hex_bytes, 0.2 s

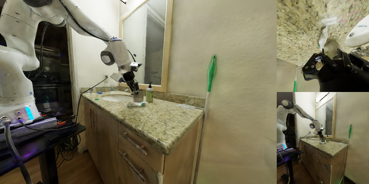R -24 93 638, 30 86 42, -54 -21 82, 60. Camera 202, 0 14 99, 100 -3 0

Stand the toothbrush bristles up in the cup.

8267C781E84D7E787A52D
